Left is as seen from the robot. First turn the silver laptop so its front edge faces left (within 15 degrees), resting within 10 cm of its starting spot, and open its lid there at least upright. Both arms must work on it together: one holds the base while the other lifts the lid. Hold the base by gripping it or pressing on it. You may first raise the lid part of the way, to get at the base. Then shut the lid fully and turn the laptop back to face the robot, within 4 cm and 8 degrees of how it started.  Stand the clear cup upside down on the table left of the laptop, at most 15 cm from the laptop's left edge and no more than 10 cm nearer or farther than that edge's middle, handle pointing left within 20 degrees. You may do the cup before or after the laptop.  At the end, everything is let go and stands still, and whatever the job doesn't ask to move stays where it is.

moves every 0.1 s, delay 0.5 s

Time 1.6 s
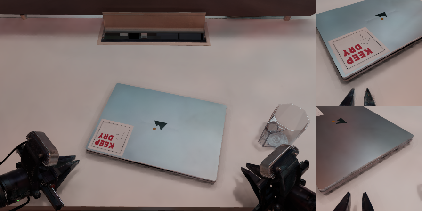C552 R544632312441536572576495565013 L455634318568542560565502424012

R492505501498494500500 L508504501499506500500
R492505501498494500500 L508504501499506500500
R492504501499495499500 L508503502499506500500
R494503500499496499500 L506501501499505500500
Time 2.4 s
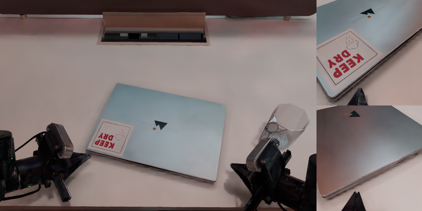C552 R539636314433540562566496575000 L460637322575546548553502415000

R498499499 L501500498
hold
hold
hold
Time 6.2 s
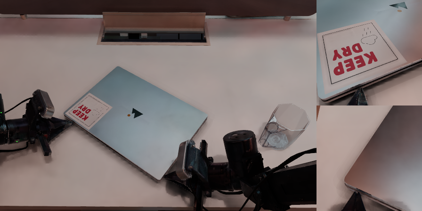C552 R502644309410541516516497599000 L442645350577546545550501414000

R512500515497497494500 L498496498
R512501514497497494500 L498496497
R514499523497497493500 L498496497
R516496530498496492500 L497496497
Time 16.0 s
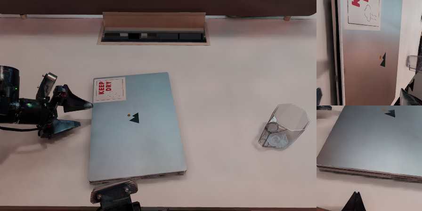C552 R477636299480543588596494525000 L453635348580553530553416508084

R499498500503505502500 L500502498496497501500
R501498502502503501500 L500502501
R501497502502502501500 L500502501
R501497502502502501500
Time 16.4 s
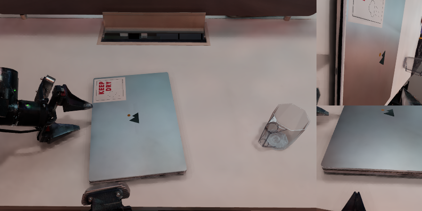C552 R474636299486542590598495518000 L453634346579553530551415515087

R500497502502502501500
R500497502502502501500
R501498501
hold
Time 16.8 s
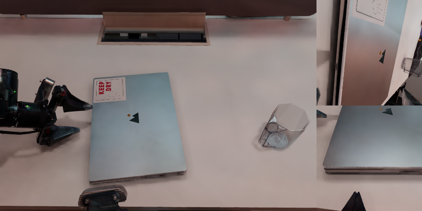C552 R473637298488541590599496515000 L453635345579553530550415519087

hold
hold
hold
L505501505
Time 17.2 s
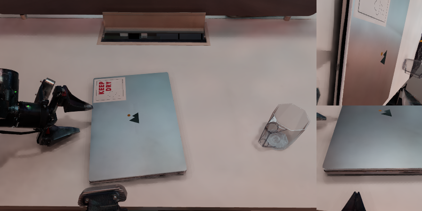C552 R473636298489540591599496514000 L453635345578554530551416520087

L510502510
L513505513
L513509512
L511507508
L510504505
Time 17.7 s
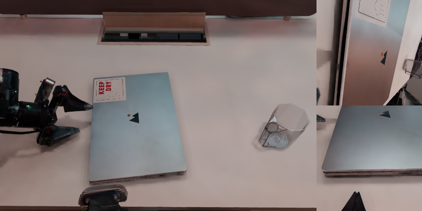C552 R473636299490539591599496513000 L453635346578555530551416520087

L510503503
L509503502
L510503502
L511502501
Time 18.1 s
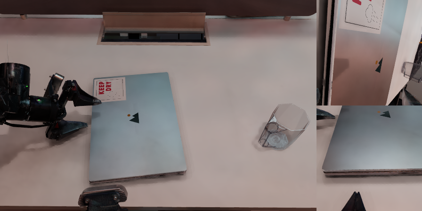C552 R473636299490539591599496513000 L458635350578555530551416520087

L513501501
L515500501503502499500
L516498501503503499500
L517496501503503499500
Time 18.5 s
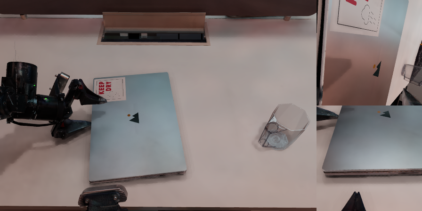C552 R473636299490539591599496513000 L461636351577555530551417521087

L518493500503504498500
L518490499503504497500
L519485499503505497500
L520480499504505496500
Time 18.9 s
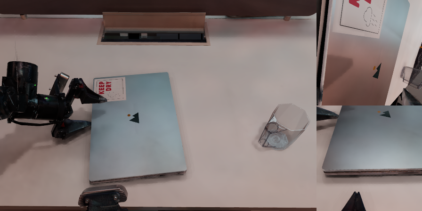C552 R473636299490539591599496513000 L461636351577556531551417524087

L520472497506506490500
L519463496508507484500
L522454496509508480500
L524447496510509478500
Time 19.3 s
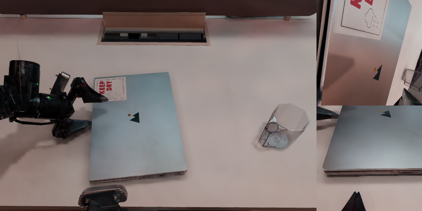C552 R473636299490539591599496513000 L461636352575558532553419525088

L528443495511510479500
L529442493510510480500
L525456492508510484500
L522470491506510489500
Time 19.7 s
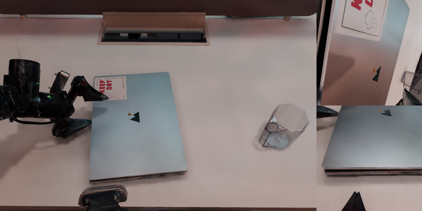C552 R473636299490539591599496513000 L461634352574557535551418526088

L519481491505509492500
L517483491504509493500
L516484491504509494500
L515484491503508494500
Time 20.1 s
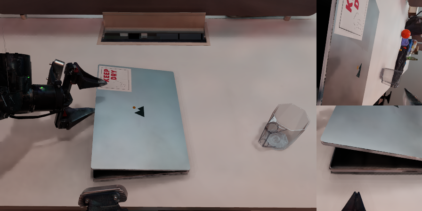C552 R473636299490539591599496513000 L464622353581543539538410520089

L513486492503507494500
L512487493503507495500
L509491494502506496500
L504495496500503498500
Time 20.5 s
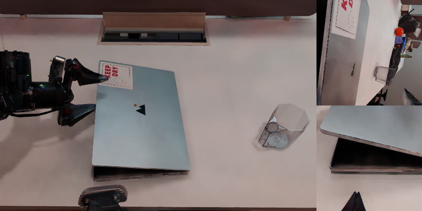C552 R473636299490539591599496513000 L466619353583540539536408517089

L501497498
L500499498
L500499498
hold
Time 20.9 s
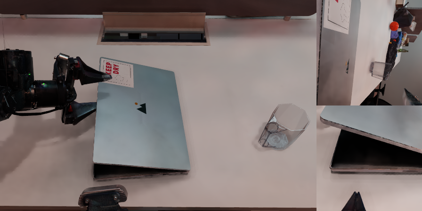C552 R473636299490539591599496513000 L469616352586536536533407513088

hold
hold
L499502501
L499502501
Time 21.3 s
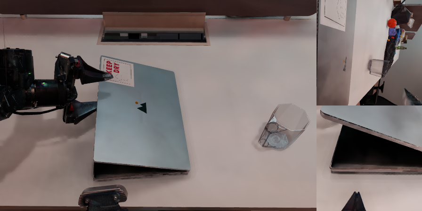C552 R473636299490539591599496513000 L470615352587534534532406512088

L499502502
R498501512 L499502502
R497503523 L499501502
R494504529 L498501502
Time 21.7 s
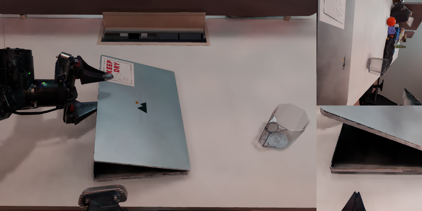C552 R473636299490539591599496513000 L470615351588534533531406512088

R494503530500500501500 L499502502
R493505527 L499501501
R492506525 L499501501
R494510516 L499501502
R495513508 L499501502
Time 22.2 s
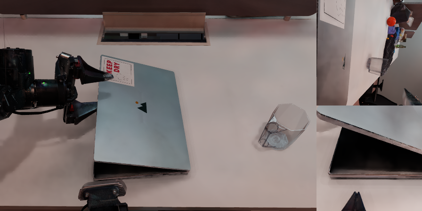C552 R472637303490539592599496512000 L470615351588534533531406512088

R495516502 L499501501
R496517501 L499501501
R496514500 L499501501
R497514498496497498500 L499501501
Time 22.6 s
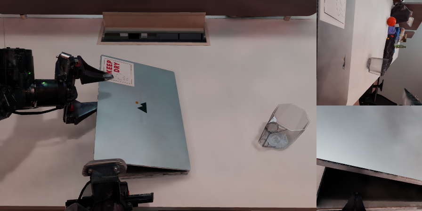C552 R472640314492539592599497510000 L470615351588534533531406512088

R496514497495495498500 L501493503
R496514497495495498500 L504484505501501500500
R496514497495495498500 L512472504502498498500
R496514497494495498500 L519463503505494495500
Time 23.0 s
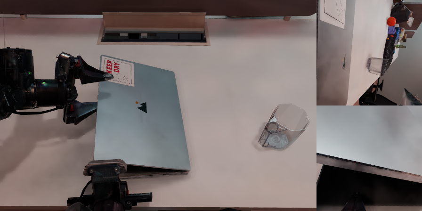C552 R471642315493535593600498508000 L470615351588534533531406512088

R496513496494495499500 L515470503506495496500
R496513496494495499500 L520470502506496495500
R495514496494495498500 L523471501504494495500
R495513496494495499500 L526469500505494495500
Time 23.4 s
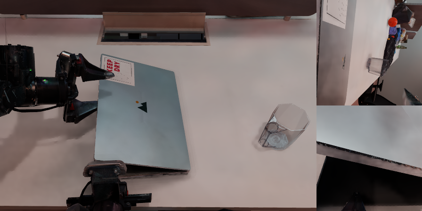C552 R471642315494534594600498508000 L471614352587535533532407516088

R495513496495495499500 L530469499506494494500
R495513496495495499500 L532472499504493494500
R496513496495495499500 L530476499503494495500
R496513496495495499500 L533479498503494495500
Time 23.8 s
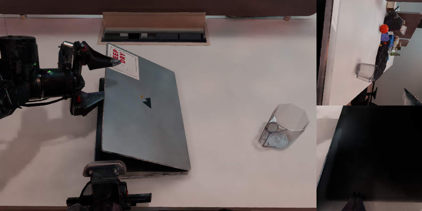C552 R471642315494534594600497508000 L476605353585532542528405516088

R496513496494495499500 L536480498503493494500
R496513496494495499500 L534481498504494494500
R496513496494495499500 L535484497503494495500
R496513496494495499500 L538485498503494494500
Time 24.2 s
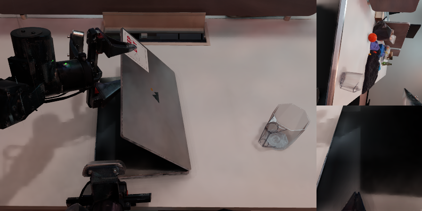C552 R471642315494534594600497508000 L485596353582526551522404514088

R496513496494495499500 L535487498503495495500
R496513496494495499500 L534491498503496495500
R496513496494495499500 L530495500503495495500
R496513496494495499500 L528496500503495496500
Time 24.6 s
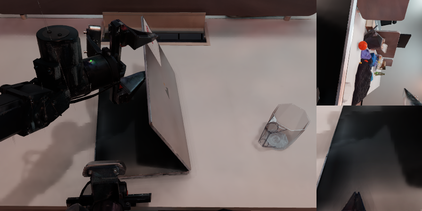C552 R471642315494534594600497508000 L497589353576520561516402512088

R496513496494495499500 L523498500502497497500
R496513496494495499500 L519500500
R496513496494495499500 L516501501
R496513496494495499500 L513502501501500498500
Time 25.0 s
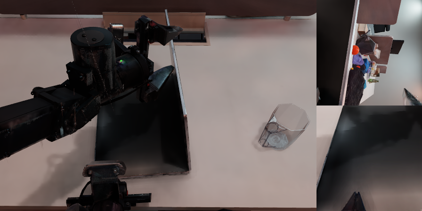C552 R471642315494534594600497508000 L509585353572514568511401509088

R496513496494495499500 L508503501
R496513496494495499500 L508504501
R496513496494495499500 L509504501
R496513496494495499500 L510505501
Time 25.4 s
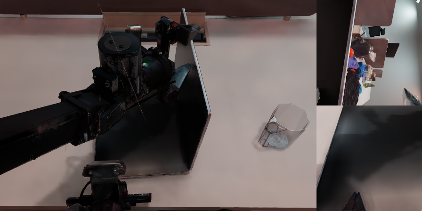C552 R471642315494534594600497508000 L517584353570511570508401507088

R496513496494495499500 L510505502500501501500
R496513496494495499500 L508506502
R496513496494495499500 L505506501
R496513496494495499500 L503508501
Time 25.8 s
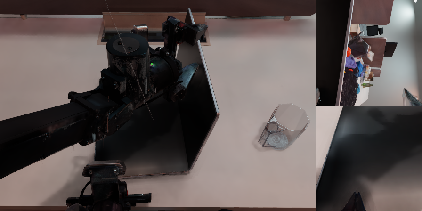C552 R471642315494534594600497508000 L520584353570509570507400506088

R496513496494495499500 L502508500
R496513496494495499500 L502508500
R496513496494495499500 L502508501
R496513496494495499500 L502508500
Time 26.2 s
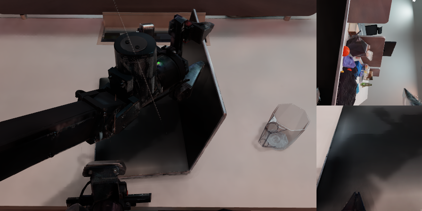C552 R471642315494534594600497508000 L522583354571508570506400505088

R496513496494495499500 L501507500
R496513496494495499500 L500505501
R496513496494495499500 L499504501
R496513496494495499500 L499503500
R496513496494495499500 L499502500
R496513496494495499500 L499502501
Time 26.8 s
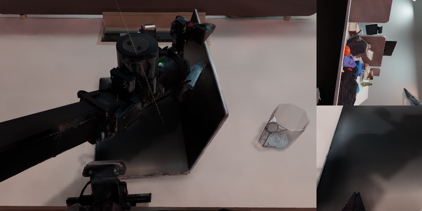C552 R471642315494534594600497508000 L523584354571508570506400505088

R496513496494495499500
R496513496494495499500
R498505487494495499500 L484502501
R501497478494495499500 L469504501
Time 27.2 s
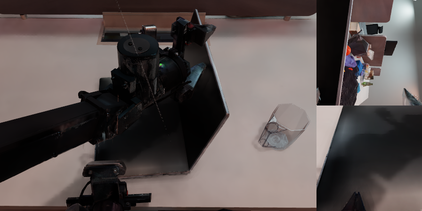C552 R471642315494534594600497508000 L523585354571509570507400505088

R507490473496497497500 L459499504
R505491481 L470488508504497497500
R509485490501500500500 L472488505504498498500
R513476493502500503500 L467493502503499499500
R515469492503500503500 L458494504503498499500
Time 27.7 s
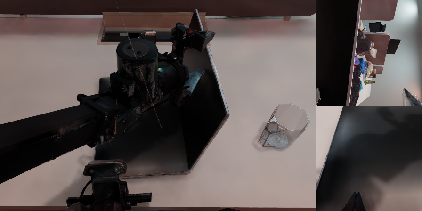C552 R471642314492537593600498509000 L522589352573512567509401508088

R509477497503501503500 L470491506503497498500
R512480499503500502500 L473492503503498498500
R519478499503498501500 L468494501503499499500
R522472501504498503500 L458495504503498499500
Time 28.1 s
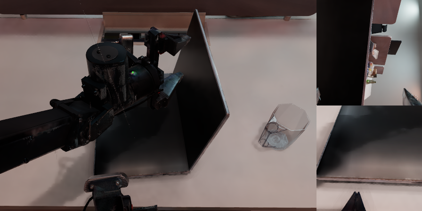C552 R474642306489542590599494515000 L511590352573512567509401509088

R523471504504497503500 L456497505504498499500
R526473505503497502500 L459499501504499499500
R525474506503497502500 L462500500503499499500
R527473506503496503500 L465500500507500502500
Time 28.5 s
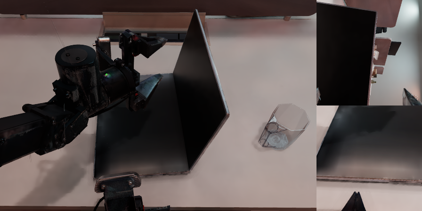C552 R479637304488542590599495516000 L501591352573512568508401509088

R530472506504495502500 L468501499510503504500
R523474505504496502500 L475500498510503504500
R523475505504496502500 L478500498511504505500
R528475505503496502500 L478501498513505507500
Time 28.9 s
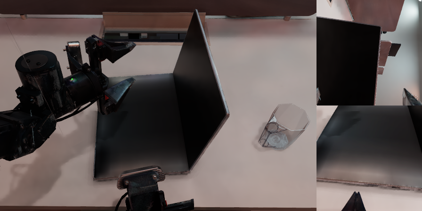C552 R490630304482542589597495522000 L484594352573512568508401510088

R525476505503497502500 L481501498513505507500
R526477505503496501500 L480505499513505507500
R529477504502495500500 L480508497513506508500
R526478504503496500500 L481507498512504507500
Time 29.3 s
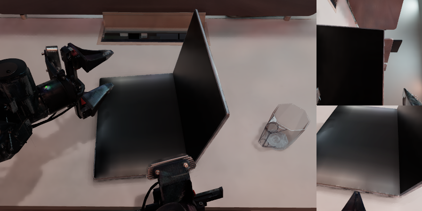C552 R500624305477542588596495528000 L474597351575511566511401504088

R526479505503496500500 L481508497513505508500
R529478507502495500500 L479511496514506509500
R523480507503496500500 L481509497511504507500
R519483509503493499500 L481510496513505508500
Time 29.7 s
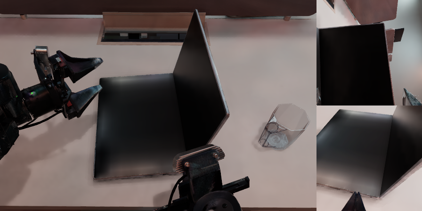C552 R511617306469541586594497535000 L468600348580509559520403488088

R520481515503491500500 L477513495515507510500
R518479522504488500500 L473517494516508511500
R511479526504485500500 L473518494516508511500
R504483529504483500500 L475517493517509511500
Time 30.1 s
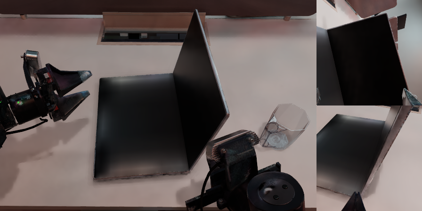C552 R522611308464541584592497540000 L461604346584510553528407475088

R501485532505483500500 L474517493517509511500
R499485534505483500500 L474519492517509512500
R498484536506483500500 L474520492516510512500
R491485522505489499500 L485516490513508510492
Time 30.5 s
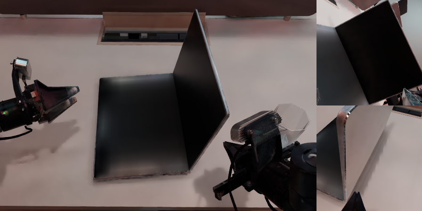C552 R529607314454542578586498551000 L454610343588512546534416457088

R484487507504496499500 L496512486511507508492
R477486501504499499500 L502509488511506507487
R477487503503502499500 L502507489510506506491
R473487503502503499500 L501508490509506506487
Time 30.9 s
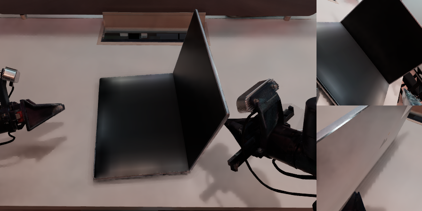C552 R530605325438541567573500568000 L445616340591517538538432438088

R463485500501499500500 L501508490509505506491
R457487498501498500500 L501508491508504506487
R454490496501497500500 L501508492507504506491
R456492496500498500500 L500507493505503505500
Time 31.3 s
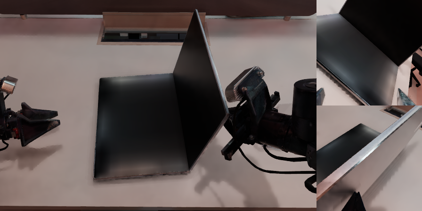C552 R524604328434542563568498573000 L443620336592522532539444426074

R458497496500498500500 L500507494505503505491
R458501496500498501500 L500507494506503505492
R459502497500498501500 L500507493506503505500
R462507497499498500500 L500507493505503505491
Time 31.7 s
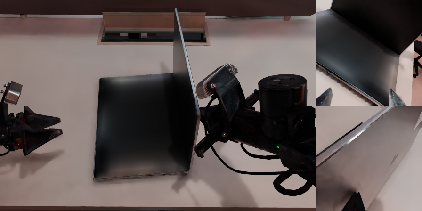C552 R513604328438546563570496571000 L445623332593525527536455418058

R463510497499499500500 L500508493505503506491
R465511497499499501500 L500507493505503505495
R468515498499499501500 L500507492505503505491
R470517499500500500500 L500506492505504505492
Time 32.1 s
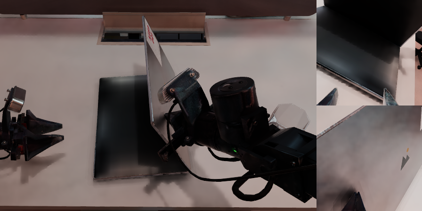C552 R499607327439550562569496572000 L446625330593528525534463414048

R472518500500500500500 L499506493505503505500
R476520500500501500500 L500506493505503505491
R480522502500501500500 L500507492506504506491
R483519502500501500500 L500505493506503505495
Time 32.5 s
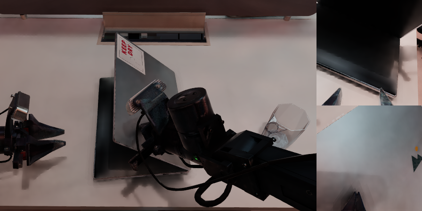C552 R487615325440555559568496573000 L447627327592532522532471410038

R486520503500501500500 L500505491506504506491
R487522504501501500500 L500506491507505506492
R491521504501502500500 L501507490508505507489
R493516504 L501508489508505507492
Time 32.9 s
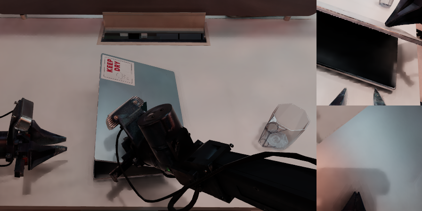C552 R478626324442559556568497574000 L448629324591536520529478407026

R495510506503502501500 L501508490509505507487
R499514504 L501508490509505507491
R503514501 L499505494506503505500
R506513498498502496500 L498501499503501503500
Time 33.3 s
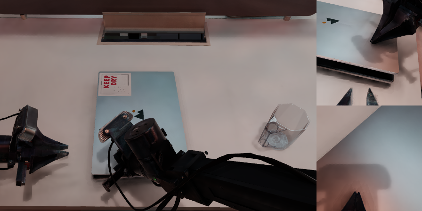C552 R473638323443563553567498574000 L449631321590540517524488404015

R513500501498500496500 L500501500
R517487506498499496500 L502502500
R514486504498498497500 L500502501
R517487517502497500500 L500502501
